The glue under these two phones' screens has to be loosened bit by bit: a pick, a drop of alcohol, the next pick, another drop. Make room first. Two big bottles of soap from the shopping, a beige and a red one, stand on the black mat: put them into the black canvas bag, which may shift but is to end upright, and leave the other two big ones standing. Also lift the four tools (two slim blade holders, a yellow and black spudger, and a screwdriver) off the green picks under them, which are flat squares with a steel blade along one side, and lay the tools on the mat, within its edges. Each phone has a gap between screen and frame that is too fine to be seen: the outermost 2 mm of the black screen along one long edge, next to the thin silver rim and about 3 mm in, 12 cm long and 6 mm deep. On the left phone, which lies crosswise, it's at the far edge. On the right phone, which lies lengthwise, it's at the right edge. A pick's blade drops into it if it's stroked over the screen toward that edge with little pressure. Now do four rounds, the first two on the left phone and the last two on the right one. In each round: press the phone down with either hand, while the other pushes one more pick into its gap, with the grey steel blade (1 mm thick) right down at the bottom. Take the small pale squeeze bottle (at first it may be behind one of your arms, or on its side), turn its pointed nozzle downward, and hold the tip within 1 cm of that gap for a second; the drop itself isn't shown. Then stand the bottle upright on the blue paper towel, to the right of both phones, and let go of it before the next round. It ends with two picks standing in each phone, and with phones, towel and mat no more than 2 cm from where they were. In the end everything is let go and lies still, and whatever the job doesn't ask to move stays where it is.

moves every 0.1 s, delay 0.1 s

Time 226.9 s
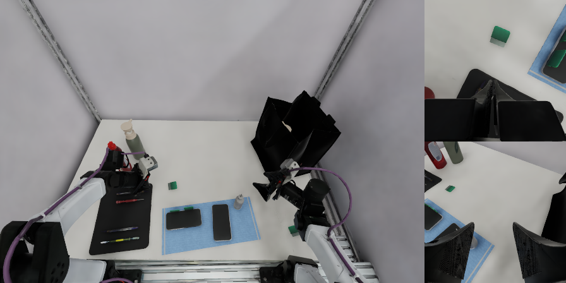C551 R541669341429511570571508570064 L433692343557572540559499419000

R501524473515469499500 L502498499
R489529475515470499500 L502498498
R482530477515473498500 L502499498
R484517483515480497500 L501499497
R482516485515483497500 L502499497
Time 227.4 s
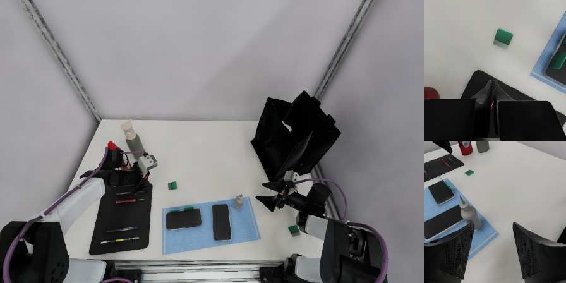C551 R543683335413506549550509586064 L433691344557571542559500419000

R477518486514484497500 L501499497
R476522486510485498500 L501501497
R477521486508487498500 L501502497
R482513490509489498500 L501503497
R483511490509490498500 L501503497
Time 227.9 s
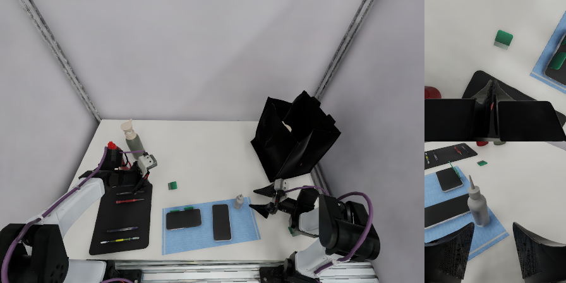C551 R536693332407505537538503593064 L433690344557571542559501419000

R485512490507491499500 L501503497
R489507491506493499500 L501503498
R491504493506494500500 L500503498
R493503494505495500500 L500503498
R493505494503495500500 L500503498
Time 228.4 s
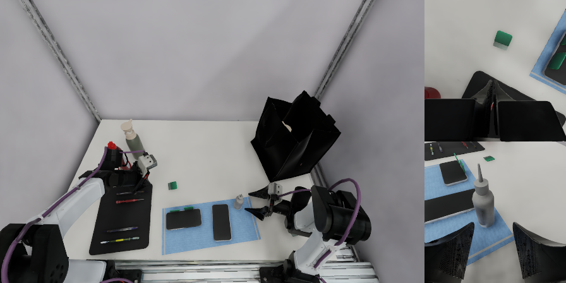C551 R532698330405506532532500595064 L433690344557570542559501419000

R492505494502495500500 L500503498
R493504495502495500500 L500503498
R493507495501495501500 L500503498
R494506496501496501500 L500502498
R496502498502497501500 L500502499
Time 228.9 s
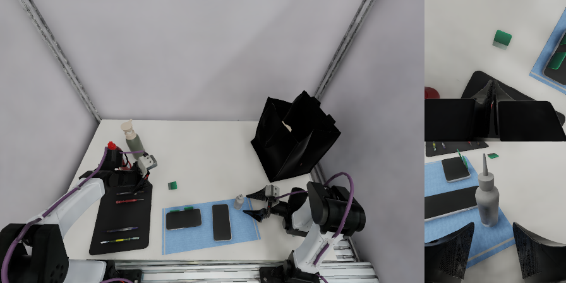C551 R531701329404506529529501596064 L433690343557571542559500419000

R497496500504497500500
R498494500504497500500
R498495499503497500500
R498494500503497500500
R498494500503498500500
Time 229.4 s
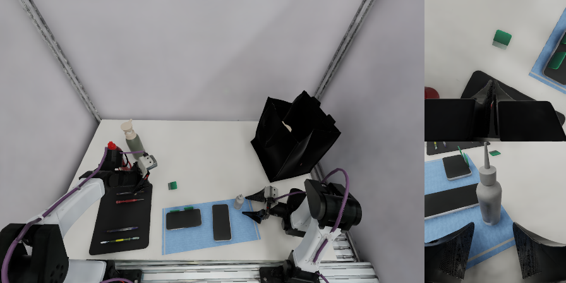C551 R530702328404506528528501596064 L433690343557571542559500419000

R498495500503498501500
R499497499
R499498499
R499500497
R499501497
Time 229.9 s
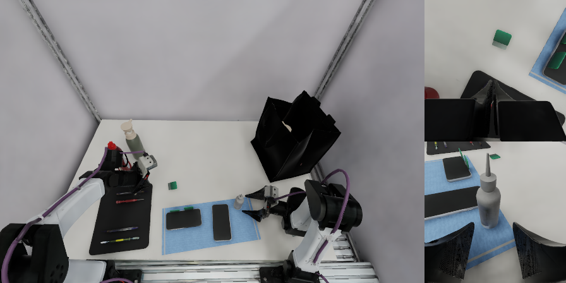C551 R530700329404505527527497596064 L433690343557571542559500419000

R500502498
R500502498
R500501498
hold
hold
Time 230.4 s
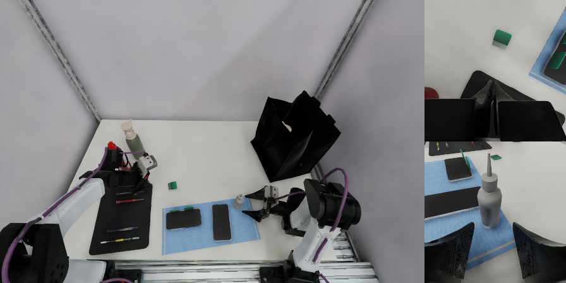C551 R530701329404504526526498597064 L433691343557571542559500419000

hold
R494504500498499499500
R488507501498499498500
R487507501498499498500
R489508504497500498500
R492507508499502498500
R493506510499502497500
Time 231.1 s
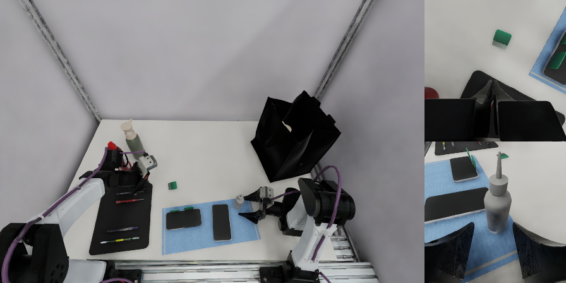C551 R525702327403506522522501598064 L433691343557571542559500419000

R493505511500502497500
R493503512501502497500
R494503513501502497500
R494504512501502498500
R497503512501503498500
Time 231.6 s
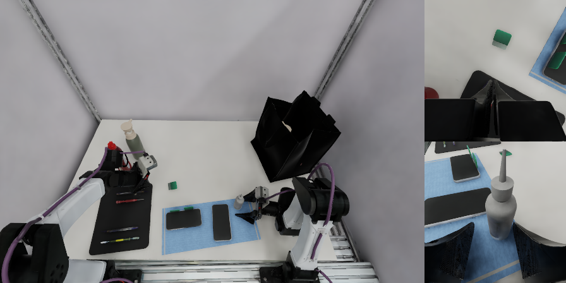C551 R522704327402508520520502598064 L433691343557571542559500419000

R499503511501503498500
R501500512502503498500
R501499511503503499500
R501499511503502499500
R501499510503502499500
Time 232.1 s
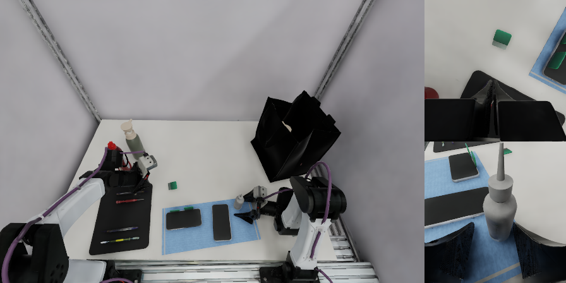C551 R521705327403509520521503598064 L433691343557571542559500419000

R501499509502502499500
R500500506
R500500502
hold
hold
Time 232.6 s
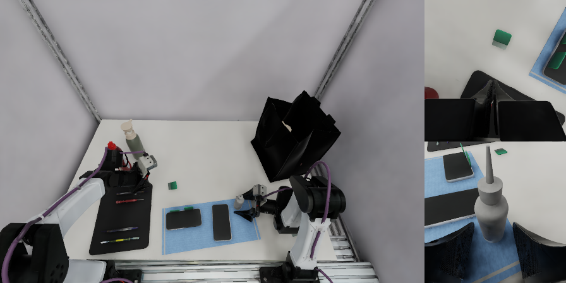C551 R521705330403509522523501597064 L433691343557571542559500419000

hold
R500499500500500500460
R500499500500500500460
R500499500500500500460
R500499500500500500468
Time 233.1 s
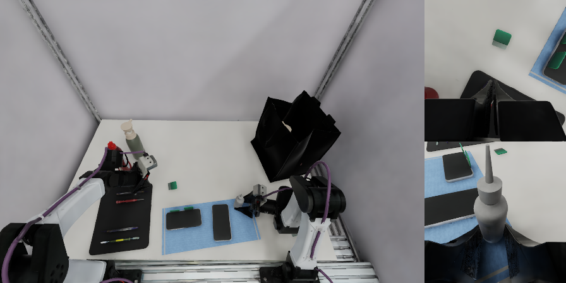C551 R521705330403509523523501597033 L433691343557571541559500419000

R500499500500500500468
R500499500500500500468
R500493500
R500486500
R499478501499500500490
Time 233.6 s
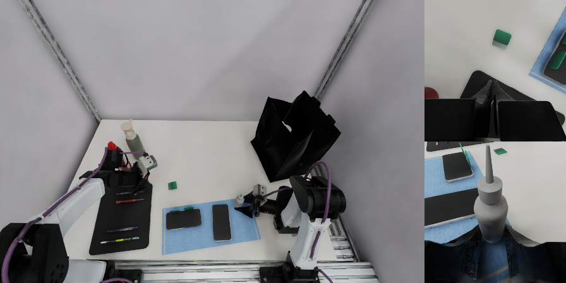C551 R521705330403509523523501597033 L433691343557571541559500419000

R497474500497500500490
R494477498491501499490
R492482496486502499490
R490486495482503498490
R490489495479504498490
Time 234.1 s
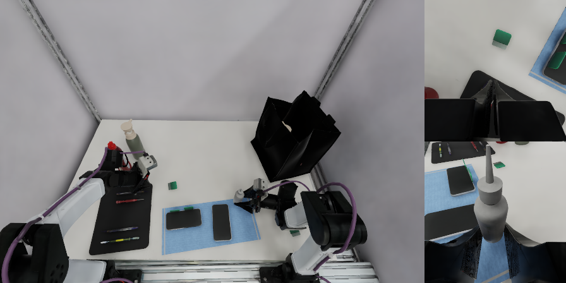C551 R519693330403510523523500597033 L433691343557571541559500419000

R489492493477505497490
R488493493476505496490
R487494491474506495490
R487494491472506495490
R486495490470507494490
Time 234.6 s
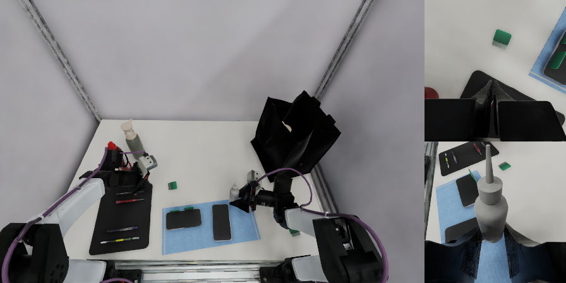C551 R514687328404519523526519595033 L433691343557571541559500419000

R486496490469507493490
R485497489468507492490
R486497488468508492490
R486497487468508491490
R487497486469508491490
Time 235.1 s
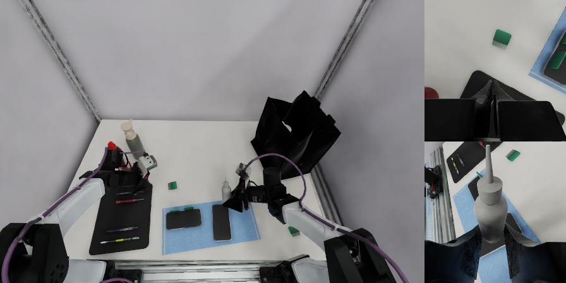C551 R507683324408534519534545583033 L433691343557571541559500419000

R486495487470508491490
R487495487470508491490
R487496486470508491490
R486497486469507490490
R486500485469507490490
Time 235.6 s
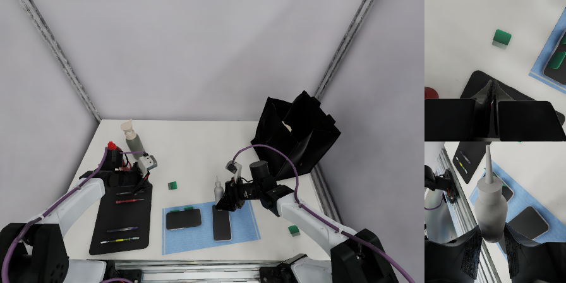C551 R501680319414549512545564562033 L433691343557571541559500419000

R486500485469506490490
R487500485470506490490
R487498486470506490490
R486497486470506489490
R486497485470506489490
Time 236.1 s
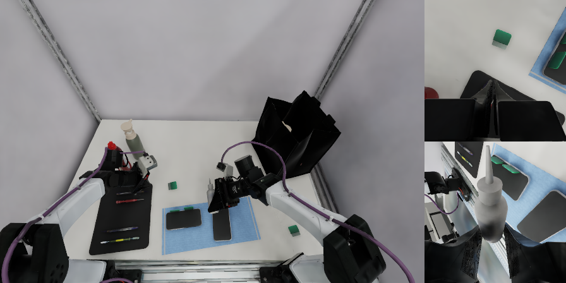C551 R495678315421561499556574536033 L433691343557571541559500419000

R486497483470506489490
R487497482470506489490
R488497483470506489490
R487496484470505489490
R488497486470504488490
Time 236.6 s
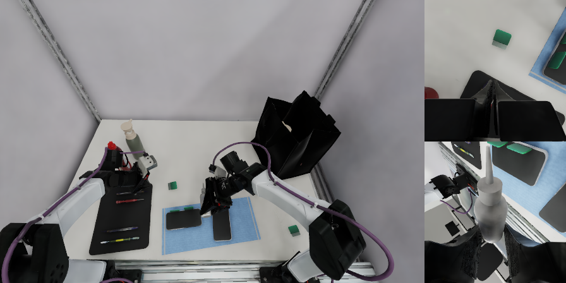C551 R489676310429568483568573509033 L433691343557571541559500419000

R488497486470503488490
R489497487469502488490
R489496487469501488490
R490496488468500488490
R491496488468500488490
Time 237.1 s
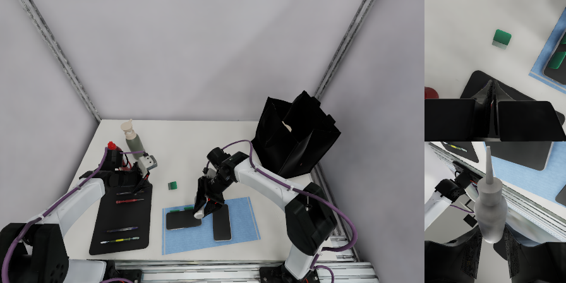C551 R483676309439572466579560487033 L433691343557571541559500419000

R492496487467500487490
R493496486467500487490
R493495486467500487490
R493495486467500487490
R495495486468501487490
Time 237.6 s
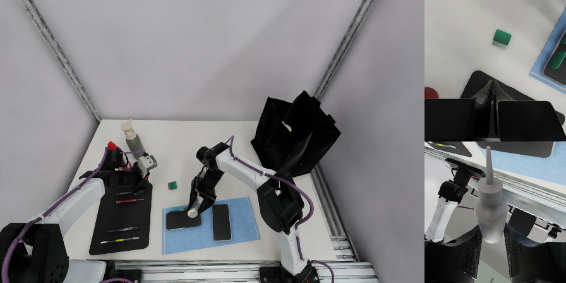C551 R478678310451568446587541473033 L433691343557571541559500419000

R496495486469501487490
R499496486474501489490
R500496487479501492490
R501497488483502494490
R501497490486502495490
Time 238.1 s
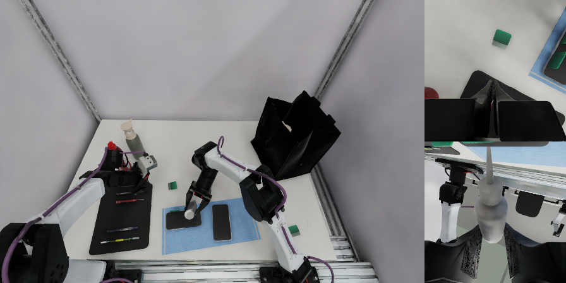C551 R476681308459560432591523466033 L433691343557571541559500419000

R500499491487502496490
R499498492488502497490
R499497493489502498490
R499495493490502498490
R499493493490501498490
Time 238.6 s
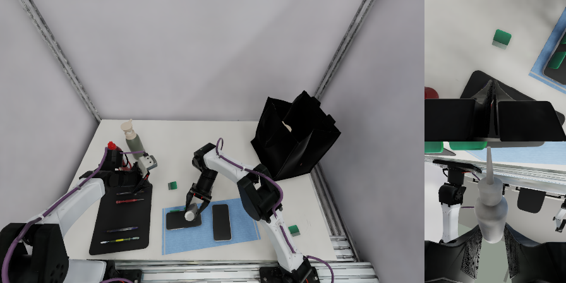C551 R477682307460559429592519465034 L433691343557571541559500419000

R500494493491501498490
R500494493491501498490
R500495494492501498490
R500495495494501499490
R501496497496501499490
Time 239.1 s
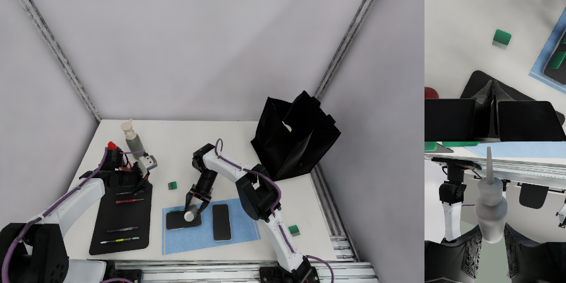C551 R476682306460555427591516463034 L433691343557571541559500419000

R502496497
R502497497
R503498498
R503498498
R503498498
R503498498
R503498498
R503498498
R503498498
R503498498
R503498498
R503498498
R502498498
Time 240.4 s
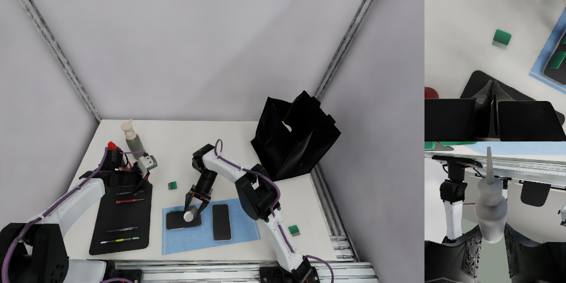C551 R476681306460554426591515462034 L433691343557571541559500419000

R502498498
R502497498
R502497498
R502497499
R502497499
R501497499
R502503500
R502508500
R502512501
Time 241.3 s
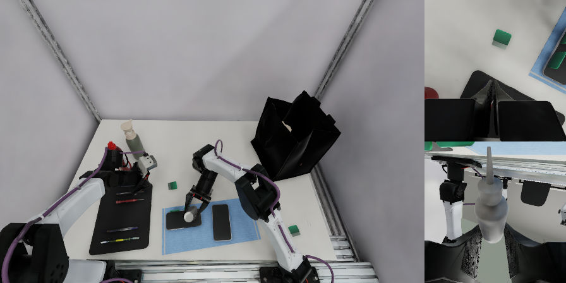C551 R476682306460553425591515462034 L433691343557571541559500419000

R501512501
R500514503
R499516503
R499518504
R499521504
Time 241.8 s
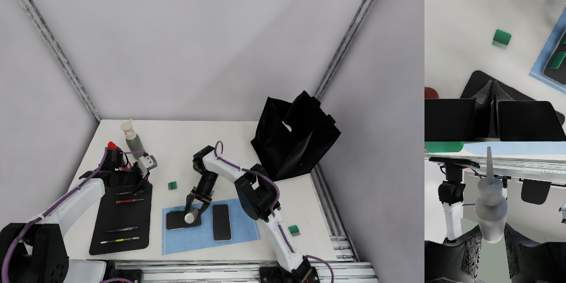C551 R477683305461552424591512461034 L433691343557571541559500419000

R498523505
R498522506503499502490
R496521507504499503490
R496521507504499503490
R496521507504499502490
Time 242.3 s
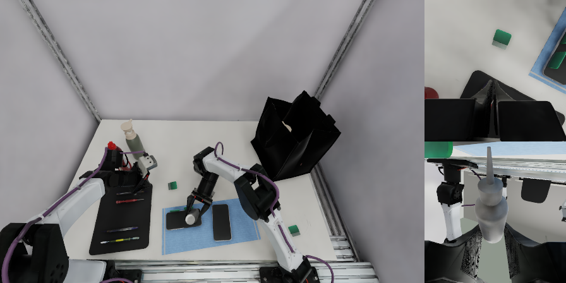C551 R478683304462552424592511461034 L433691343557571541559500419000

R496521508504500502490
R496520508504500502490
R496519508504500503490
R495516507505500503490
R495512507506500504490
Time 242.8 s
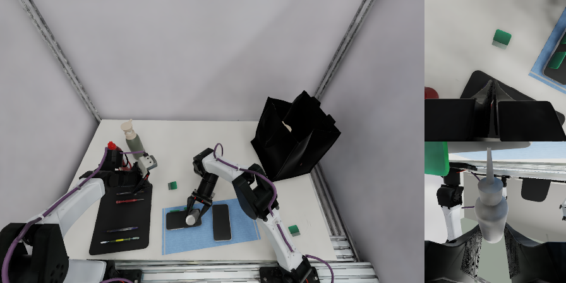C551 R478686304463551423592508461034 L433691343557571541559500419000

R495509507506500505490
R495507507506500505490
R495506506506500505490
R496505505505500504490
R497504504504500503490
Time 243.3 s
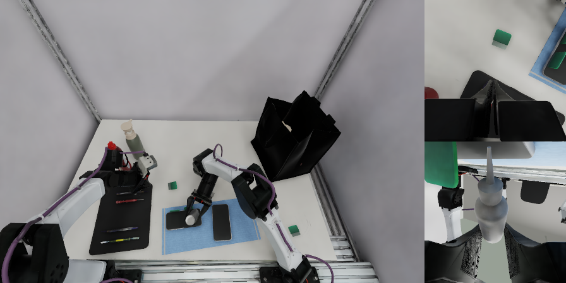C551 R477688305462552424592511462034 L433691343557571541559500419000

R498502503
hold
hold
hold
hold
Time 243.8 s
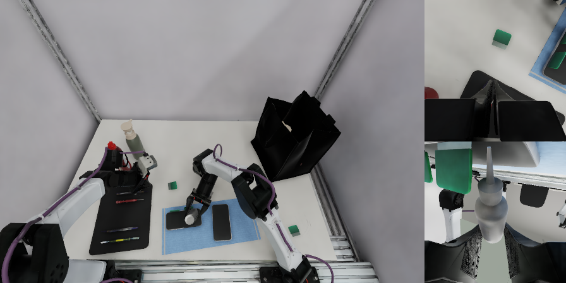C551 R476689306461554425591514462034 L433691343557571541559500419000

hold
hold
hold
hold
hold
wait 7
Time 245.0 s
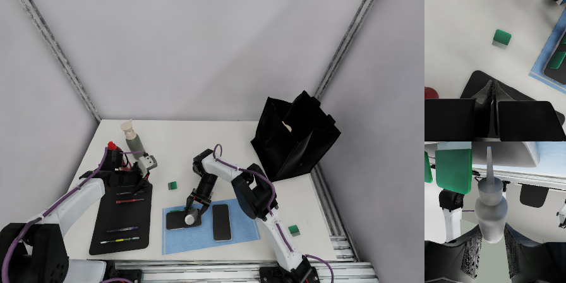C551 R476689306461554425591514462034 L433691343557571541559500419000

hold
hold
hold
hold
hold
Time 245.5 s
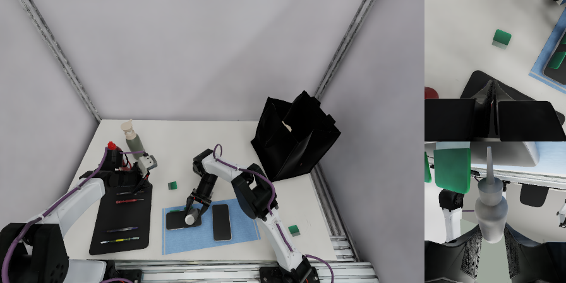C551 R476689306461553425591514462034 L433691343557571541559500419000

R499486501
R499473502501500502490
R498465504507500505490
R498462505513500509490
R500468503519500512490
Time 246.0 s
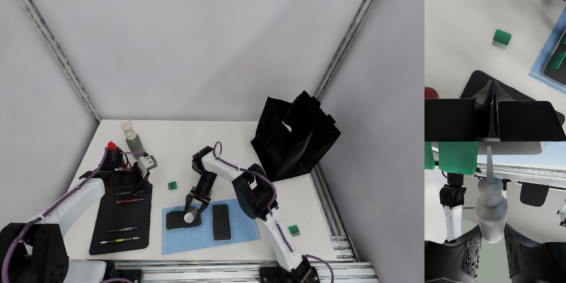C551 R476685306461554426591515462034 L433691343557571541559500419000

R501474504524500515490
R503486504526501516490
R503498506527502516490
R502505509528502517490
R501506512529503517490
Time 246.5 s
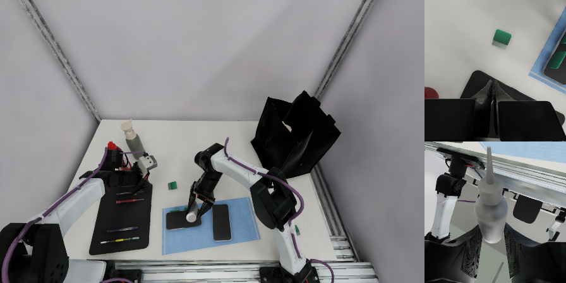C551 R479677305452563438588536469034 L433691343557571541559500419000

R501504514531503518490
R501503514532503519490
R501502514532503519490
R501501516532503519490
R502501519533502519490
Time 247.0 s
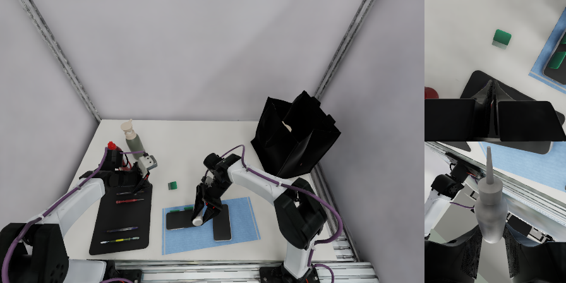C551 R483679304441568457580557480034 L433691343557571541559500419000

R503501521533502518490
R506501524535500517490
R507500526536498516490
R509499528537496516490
R510499528537495515490
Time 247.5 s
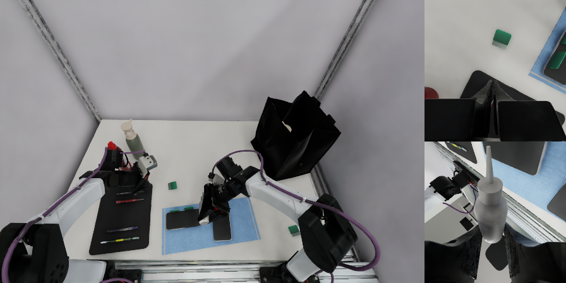C551 R488681306430567477570572498034 L433691343557571541559500419000

R511500527537494515490
R512499526538494514490
R512499526538494514490
R512497526539494514490
R512496527539494514490
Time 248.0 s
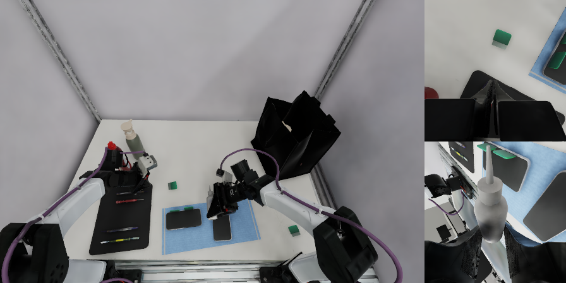C551 R495684311422563494560576523034 L433691343557571541559500419000

R512494526540493513490
R512493526540492513490
R512491525540491514490
R512491524540491514490
R513491523540491513490
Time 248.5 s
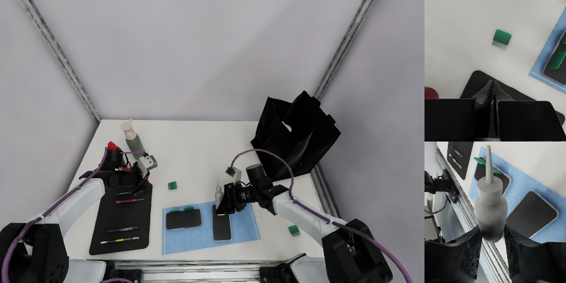C551 R503687318417554510551570550034 L433691343557571541559500419000

R513491522541490513490
R513489522541490513490
R514490521542490512490
R514491520542489511490
R514493518542489510490
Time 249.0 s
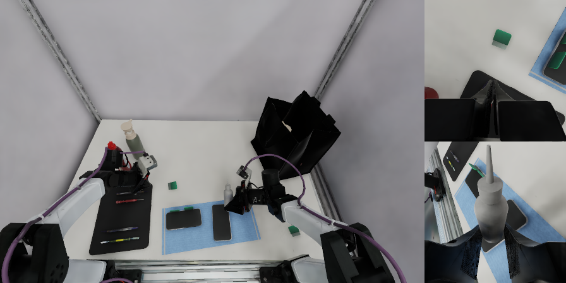C551 R511690323411540521541556572034 L433691343557571541559500419000

R514496517541489509490
R514499515539490508490
R514500514539490507490
R513501513537490507490
R512502511536490506490
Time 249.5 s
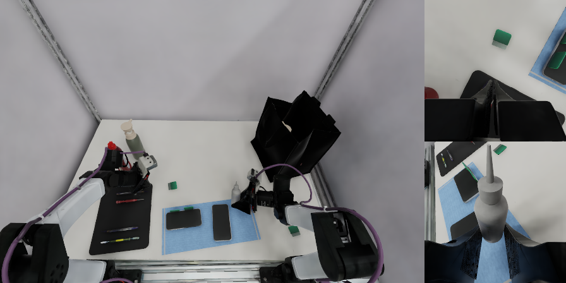C551 R518694329406524525533534588034 L433691343557571541559500419000

R510503507534491505490
R509504504532491504490
R505498502527493503490
R503498502524494502490
R501498500520495501490
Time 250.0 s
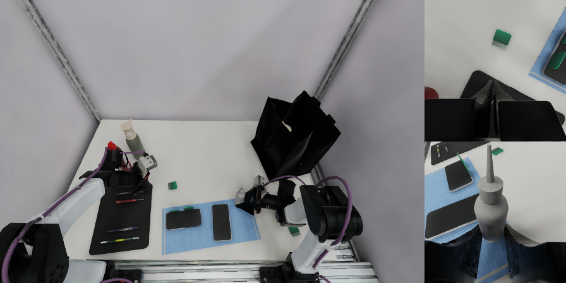C551 R522701331404514524526517595034 L433691343557571541559500419000

R501502499517495501490
R501502498514496500490
R501501498513497500490
R500500498511497500490
R500502498510498501490
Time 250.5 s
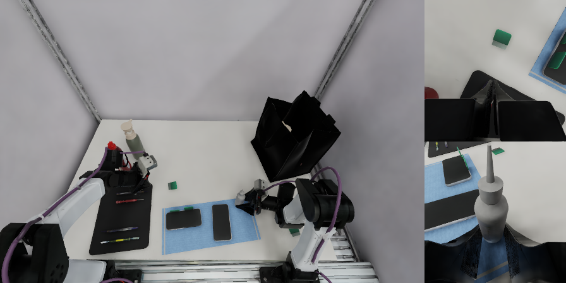C551 R523704332403511523524509597034 L433691343557571541559500419000

R500503497509498501490
R500502498509498501490
R500500498506499500490
R501500498504500500490
R501500498503501500490
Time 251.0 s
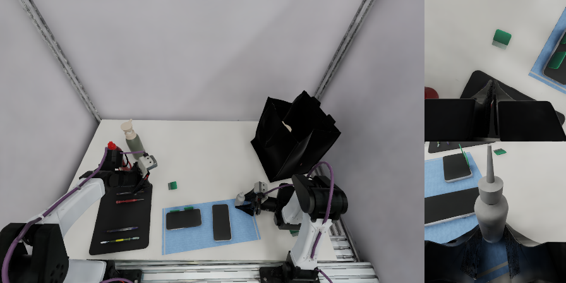C551 R522705331403509521521503598034 L433691343557571541559500419000

R501500498503501500490
R501500498503501500490
R501500498
R501500498
hold
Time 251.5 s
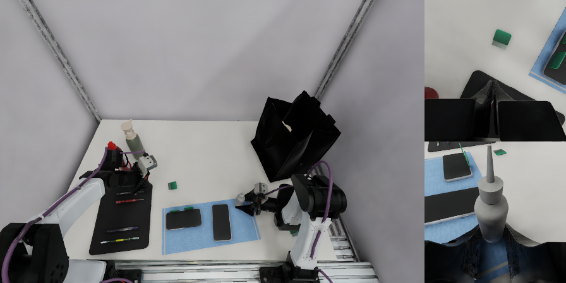C551 R522705331403508521521501598034 L433691343557571541559500419000

hold
hold
hold
hold
hold
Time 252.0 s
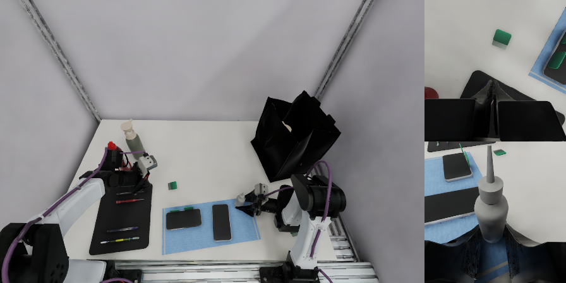C551 R523705331403508522522501598034 L433691343557571541559500419000

R500500501500500500528 L504500502498501504500
R500500501500500500528 L508500504496503507500
R511493499501502501526 L511500507494505513540
R521486497502503502500 L516498510493506516540
R527477495500505504500 L517498509492507521540
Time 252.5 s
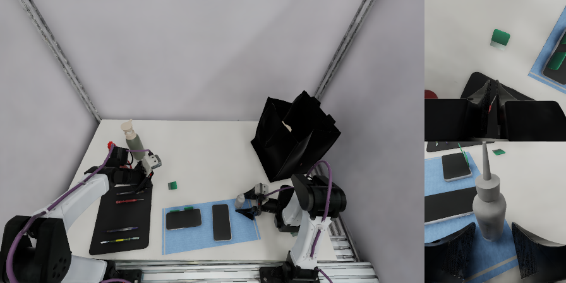C551 R524705331403508524524502597060 L436691344554576536556499417021

R525467494499504504500 L516501507490507523523
R518464490496502505500 L514503505489507525519
R514464487492502506500 L512504504488507527510
R510468484488502507500 L510504501488507528500
R508473482485503508500 L510504500488507528500
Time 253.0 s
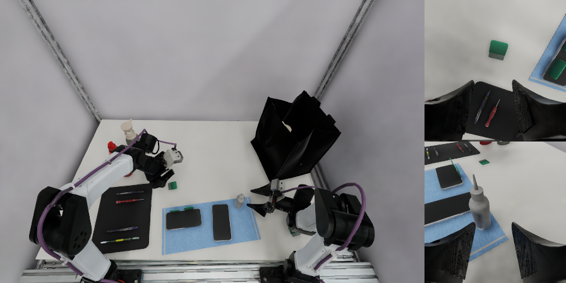C551 R535693333407505535535501593060 L445692350537591521546502411059

R505474482483503508460 L509505498488507528500
R504474482482504508460 L508506497488507528500
R501475483481504508460 L508509496489508528500
R500476486480505508478 L507510494489507529500
R498476491479507507483 L505516492489507528500
